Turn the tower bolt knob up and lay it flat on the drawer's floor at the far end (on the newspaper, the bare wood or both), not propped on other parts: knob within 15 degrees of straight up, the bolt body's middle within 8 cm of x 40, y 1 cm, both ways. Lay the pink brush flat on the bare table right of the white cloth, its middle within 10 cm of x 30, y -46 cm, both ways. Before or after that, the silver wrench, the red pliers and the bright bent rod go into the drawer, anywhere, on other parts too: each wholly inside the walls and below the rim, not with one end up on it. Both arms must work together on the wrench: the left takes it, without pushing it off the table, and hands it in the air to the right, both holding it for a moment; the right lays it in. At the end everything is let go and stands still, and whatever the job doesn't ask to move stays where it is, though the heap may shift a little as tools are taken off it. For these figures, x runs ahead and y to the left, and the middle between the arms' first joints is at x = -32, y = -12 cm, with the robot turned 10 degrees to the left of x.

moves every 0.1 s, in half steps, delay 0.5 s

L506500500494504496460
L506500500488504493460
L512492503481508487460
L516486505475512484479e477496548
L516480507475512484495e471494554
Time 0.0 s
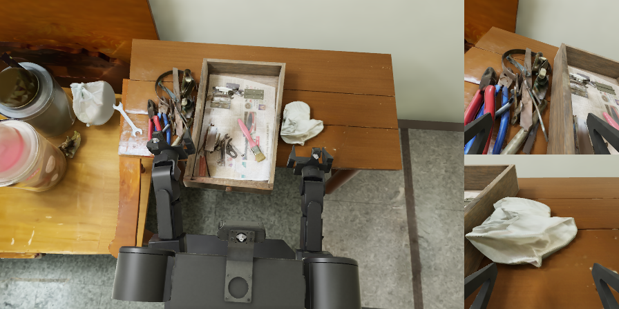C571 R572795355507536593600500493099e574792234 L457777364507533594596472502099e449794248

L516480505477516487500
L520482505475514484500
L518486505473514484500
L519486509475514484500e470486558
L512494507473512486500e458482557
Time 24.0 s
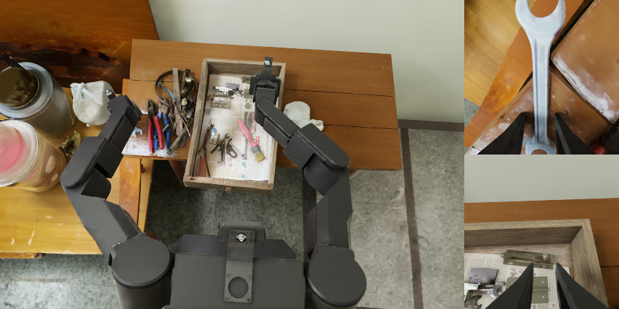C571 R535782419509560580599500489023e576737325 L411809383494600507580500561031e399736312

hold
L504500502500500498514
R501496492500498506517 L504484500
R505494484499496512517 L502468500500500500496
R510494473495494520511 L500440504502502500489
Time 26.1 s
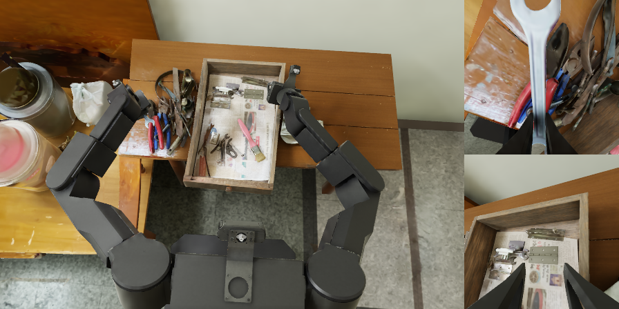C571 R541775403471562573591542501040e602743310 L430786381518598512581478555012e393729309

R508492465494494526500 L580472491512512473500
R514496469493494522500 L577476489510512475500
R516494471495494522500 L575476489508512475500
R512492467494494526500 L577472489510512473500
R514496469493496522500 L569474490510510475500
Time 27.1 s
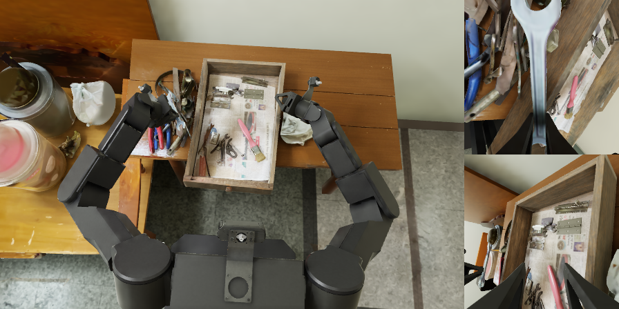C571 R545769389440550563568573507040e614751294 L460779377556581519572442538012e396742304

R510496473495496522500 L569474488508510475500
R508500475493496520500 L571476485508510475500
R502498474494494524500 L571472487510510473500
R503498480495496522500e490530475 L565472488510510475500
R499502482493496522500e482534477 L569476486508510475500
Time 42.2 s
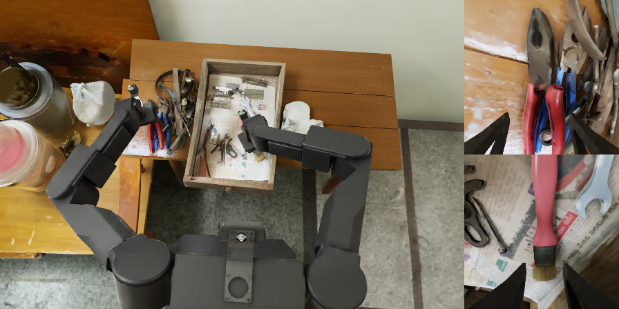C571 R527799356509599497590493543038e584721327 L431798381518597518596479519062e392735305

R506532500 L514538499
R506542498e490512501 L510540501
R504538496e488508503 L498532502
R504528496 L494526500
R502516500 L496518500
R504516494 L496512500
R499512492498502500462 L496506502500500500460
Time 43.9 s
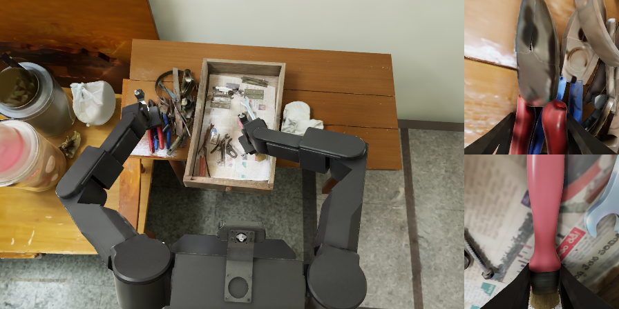C571 R527807357510600499589492546027e582722327 L434807382517597519596479520052e395739306

R495448512 L495422510506502500490
R492484501 L492460507
R496496496 L488478503
R496496496 L486478503
R496496496 L486478503
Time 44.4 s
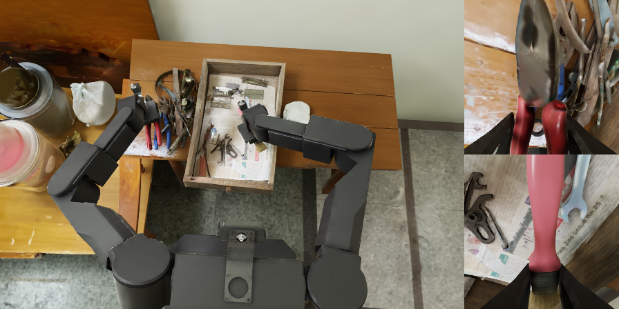C571 R527789362510599497589492544027e582711329 L435792380517597516595479522052e392733306

R496496496 L486478505
R498496496 L490480505
R498496498 L496484504
L500492502
L498496502
hold
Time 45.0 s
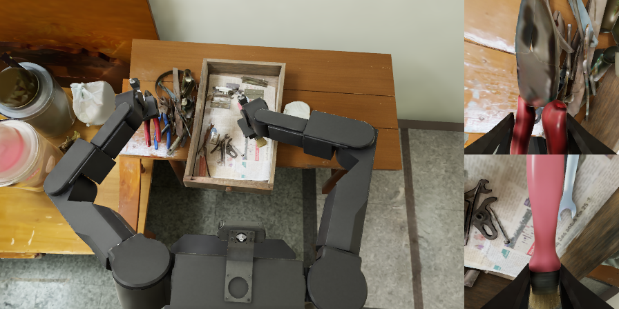C571 R526785363510599498589492544027e582706330 L435787381518597516596479521052e391730307

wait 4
R520488501 L520492499500502502490
R540476501 L538484496500506502490
R569470506502504502490 L568480494502514504490
R581468511504508502490e561452478 L586484490502516504490
R581474507502510500490e555452476 L602488491500520502490
R583484509504510496490 L605496487498522502490e541490545
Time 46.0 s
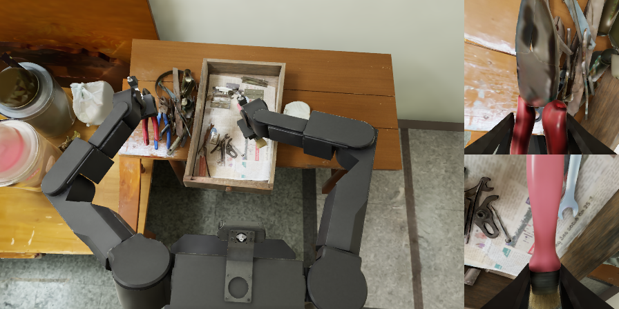C571 R526785361510599497589493546027e584705329 L434785381517597517595480522052e391729307

R582502505502516498490 L596500490500518504490e543486543
R588510498500518498490 L589500488500518506490
R558508498500512498490 L569506490500514502490
R556508498500512500490 L573504489500514502490
R564510500500514500490e531488480 L575504489498514504490
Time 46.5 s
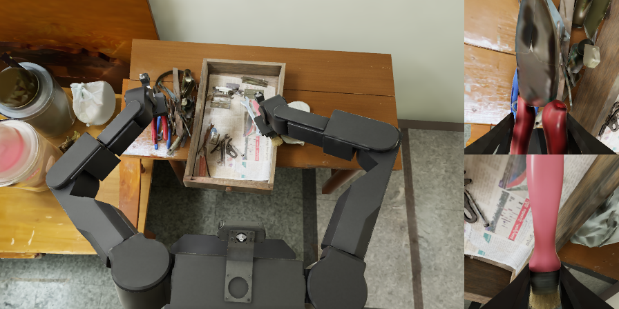C571 R540779362508600496591494542027e594699325 L445780380515597517597483515052e394727311

R586510500498518500490e542486471 L594502490500518504490e555488543
R570506503500514496490 L578502491500514500490e542486535
R563498510502514498490 L569502488498514502490
R569500510502516500490 L569506490500512504490
R593502510502522500490 L591504488500518504490
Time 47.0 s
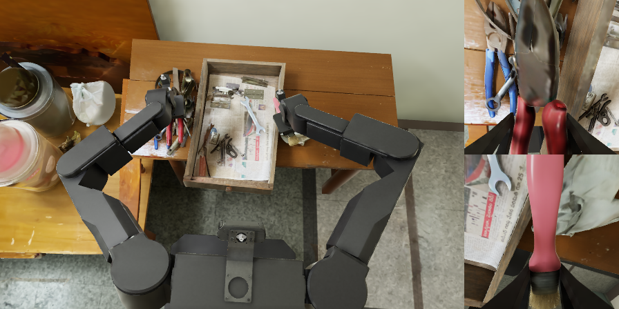C571 R554779362507600496595495532027e604698320 L458780378512598516599486507052e401725318

R573502511502518498490 L575504489500514502490
R565504508502516498490 L559508490500510504490
R567506506502516500490 L558514492500510506490e548488527
R591508506500522500490 L576514491500514504490e560486532
R577506507500518498490 L564508492498512504490
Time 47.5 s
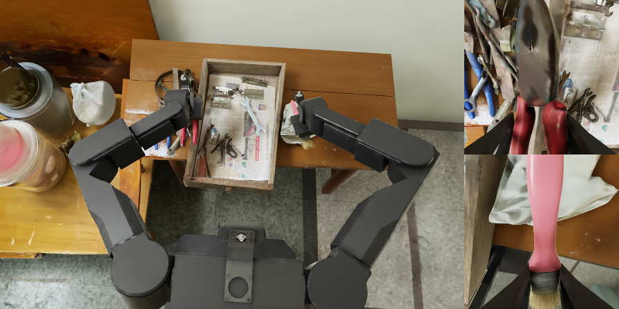C571 R569782361506600494597496522027e611697315 L473779377511598515599489498052e410723325

R567508506500516498490 L538528496498506502490
R568512502500516498490 L522546499500502502490
R592514500500522498490 L526562494498504502490
R576510499500518498490 L531554484494506502490
R570512501500516498490 L523554488
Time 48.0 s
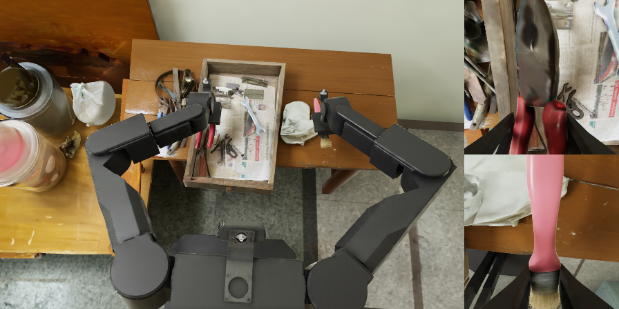C571 R585782362505600494599496510027e619697308 L487781375510599514599492488052e420721330

R570516501500516500490 L514560497
R584520501500520500490 L512570495
R580542499500520498490 L515568487
R560560502500516498490 L517554491
R536558498498510498490 L518536495
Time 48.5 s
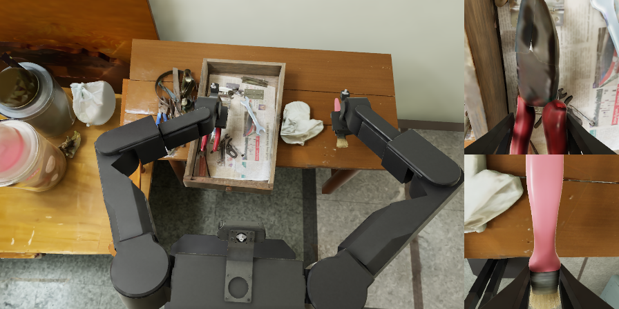C571 R598783363504600494600496500027e624698303 L490788375509599513599493486052e425726331

R520562501498506498490 L516528495
R507566508 L518524493
R504564504 L520520493
R506556498 L520516493500502500514
R510546503 L520512493500502500514
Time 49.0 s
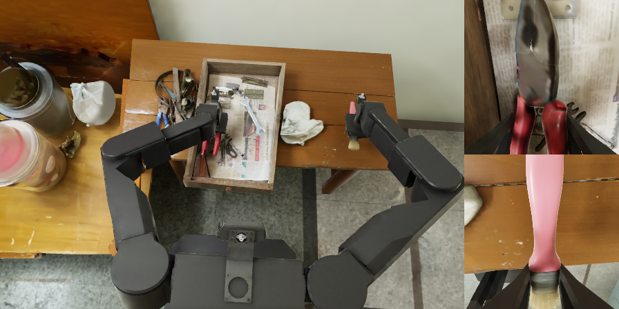C571 R612791362503600493599496489027e625702302 L490800375508599513599494486052e426732330

R508534505 L520486493500502498513
R504526502 L519462491
R504512504502502498518 L516436495
R504506504502502498518 L512426495
R504504502500500500517 L502432496500500498500
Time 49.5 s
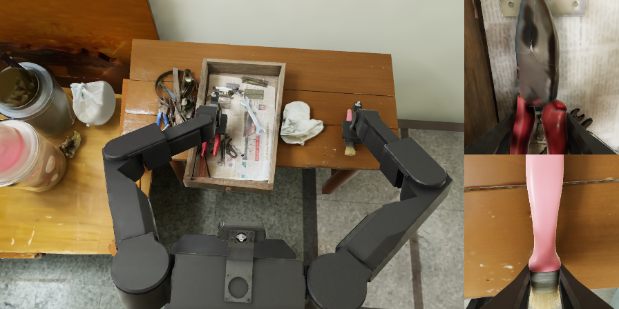C571 R613805363503600493599496488027e622710305 L490803375508599514599494486057e427733330

R502480500 L478446495496492496460
R504456502 L462456494493486492460
R504432502e525470476 L444478498493480490464
R510416507e528464472 L442498498491478491485
R506418506 L446512495489480491500
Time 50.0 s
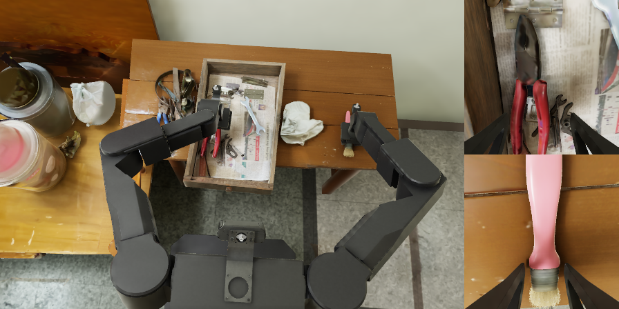C571 R613808363503600493599496488043e622711305 L491788376509599515599493487064e425726331

R506444504 L465522488492488495500
R504448506 L453524491492482493500
R506450500 L441522494489478489500
R510448503 L435522494489478491500
R510468505 L432524496489474491500
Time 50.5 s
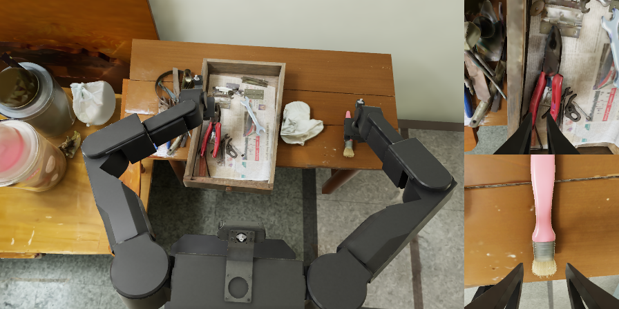C571 R613797362502600491599497487044e625707302 L481779377514598513599486501015e416722328

R510490501 L436524496487472489500
R510498497 L438526498489476491500
R510500497 L458546501490480495500
R510498499 L488560499492486495500
R512498499e498486502 L504566494490490497500
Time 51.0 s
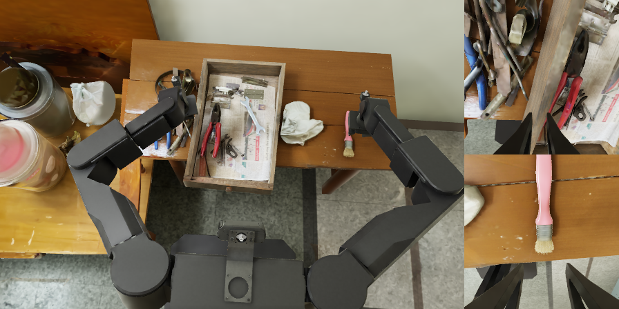C571 R612785363502600492599497488044e627701300 L468780377520597510596478517015e407725322

R508500499e496486504 L511560491490494497500
R508498499 L520546495494496496500
L520540495496498496500
L519540491494500496500
L521538491494500498500
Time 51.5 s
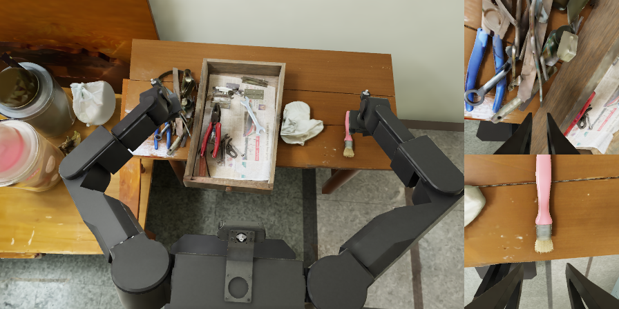C571 R612784363502600493599497488044e627700300 L457785379525596510590473534015e401728317

L521538491
L521538491
L519538491
R498498500e494488504 L517532489
R498496502e494488504 L517524489
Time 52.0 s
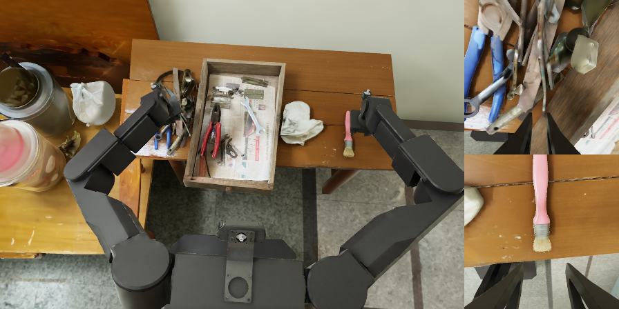C571 R613784363503600493599496488044e627699300 L457791379526596509589472537015e403732316

R500496502 L515522491
R496500502 L517522491
R496502500 L517522489
R496500502 L513516491
R496502500 L506508496
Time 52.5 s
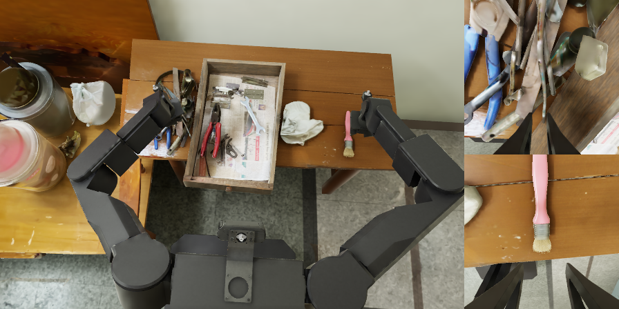C571 R613784363502600493599497487044e627698300 L458794379526596509589472537015e404734316

R496502500
hold
hold
hold
hold
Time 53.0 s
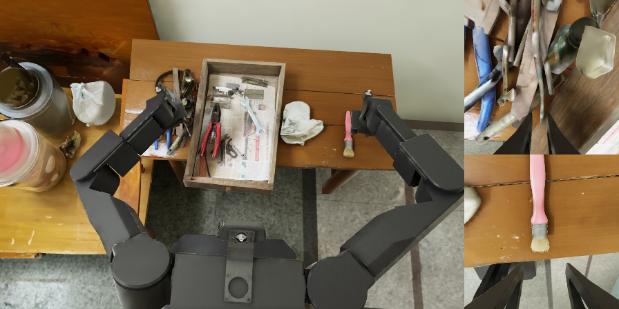C571 R614784363503600493599496487044e626698300 L460796378527596507589472537015e405736317

hold
L512516497498494500500
L522530495498488500500
L528540492498494498500
L520538497
L504526506
L498518506
L500512504
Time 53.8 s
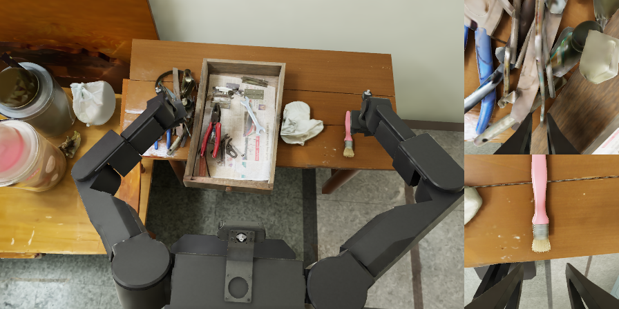C571 R613784363503600493599496488044e626698300 L461798379525596508588473540015e406737317

L502512500
L502512498498500500485
L500512496498500500485
L502508496498500500495
L502506496
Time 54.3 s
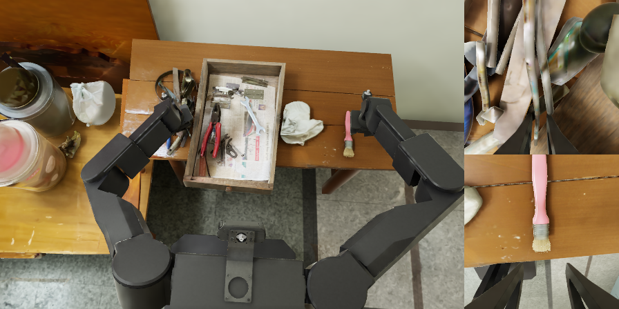C571 R613784363503600493599496488044e626698300 L464804378526596508587473542015e410741317

L502506496
L504506496
L497486492
L491464491
L484420499
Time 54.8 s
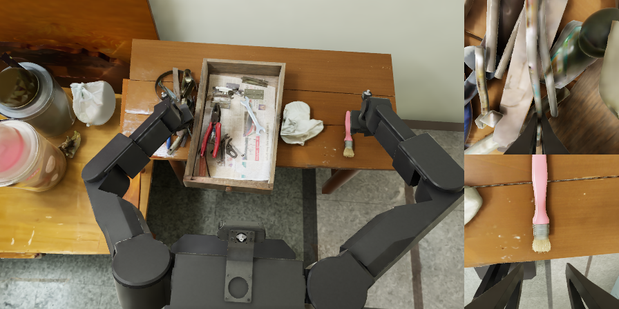C571 R613784363503600493599496488044e626698300 L464805379526596508587473542004e410741317

L481382511504504498496
L480370525510504499496
L473388522510500501496
L478442505e480470497
L484476499
L488492499
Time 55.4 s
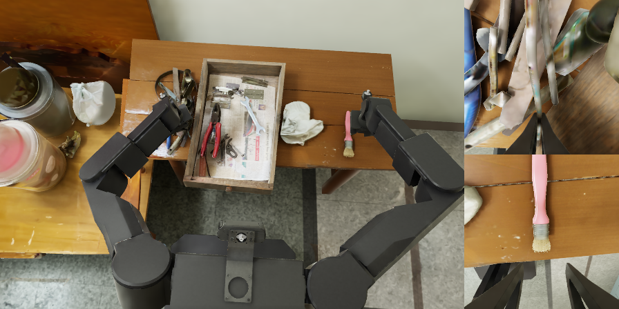C571 R613784363503600493599496488044e626698300 L464799377527596504586474544004e409739318

L490494497
L490492497
L490492497
L488494499
L488496501
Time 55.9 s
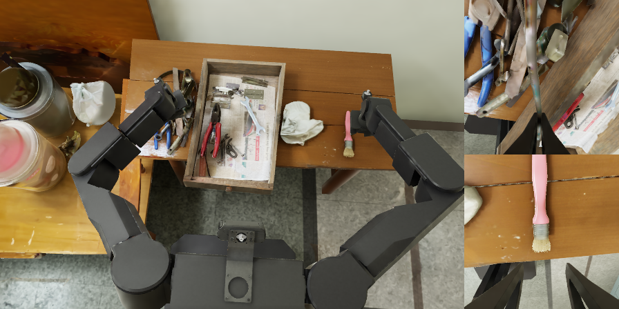C571 R613784363503600493599496488044e626698300 L462783380527596507586473542004e406730320

L496496500
hold
hold
hold
hold
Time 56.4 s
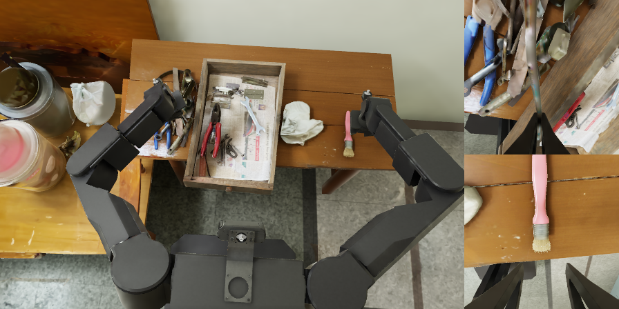C571 R613784363503600493599496488044e626698300 L461783379527596508587473542004e405729319

L520488499500506502496
L538478496500512502496
L566474498502518504496
L588482494502522506496
L605490487502528506496
L603494487502528506496
L592494492502524506496
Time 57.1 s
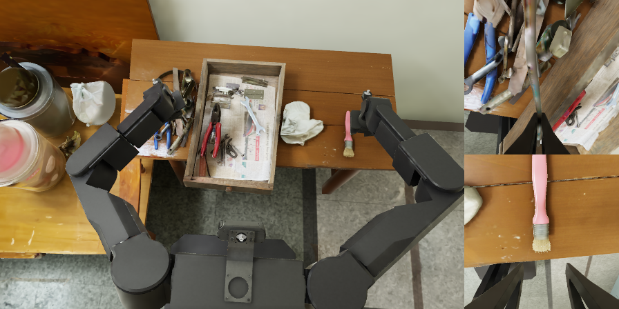C571 R613784363503600493599496488044e626698300 L461781379527596506587473542004e405729320

L592496492502524506496
L564498496502516504496
L560498496500514506496e550476527
L566500498501516508496e558472528
L588496496503522508496
